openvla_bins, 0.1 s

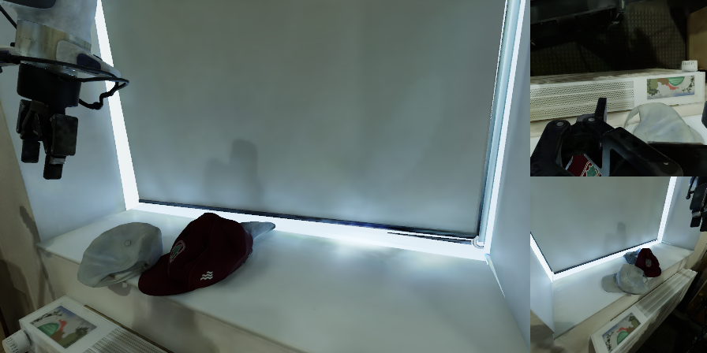R -371 -9 431, -26 95 15, -82 -30 48, 88. Camera 362, -7 -97 -23

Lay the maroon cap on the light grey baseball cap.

138 128 138 131 105 122 255
